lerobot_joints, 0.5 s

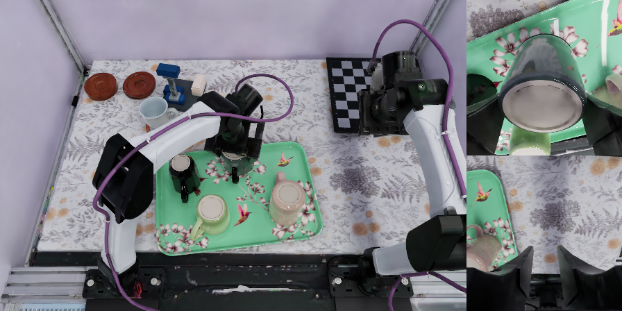R joints 2 81 86 -66 1 1, 302 -295 236, 48 1 -88, 1 -100 0, 33. L joints -42 114 97 -55 -7 -28, 318 23 110, 31 -12 -94, -24 -97 4, 86. Camera -182 7 948, 51 2 -86, 0 -100 -3
{"right_j1.pos": 2.0, "right_j2.pos": 80.7, "right_j3.pos": 85.5, "right_j4.pos": -66.2, "right_j5.pos": 0.6, "right_j6.pos": 1.5, "right_grip.pos": 37, "left_j1.pos": -42.4, "left_j2.pos": 113.8, "left_j3.pos": 96.9, "left_j4.pos": -55.0, "left_j5.pos": -6.8, "left_j6.pos": -27.7, "left_grip.pos": 97}

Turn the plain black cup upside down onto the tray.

{"right_j1.pos": 2.0, "right_j2.pos": 80.7, "right_j3.pos": 85.5, "right_j4.pos": -66.2, "right_j5.pos": 0.6, "right_j6.pos": 1.5, "right_grip.pos": 38, "left_j1.pos": -42.6, "left_j2.pos": 114.6, "left_j3.pos": 96.3, "left_j4.pos": -59.2, "left_j5.pos": -6.5, "left_j6.pos": -26.8, "left_grip.pos": 51}
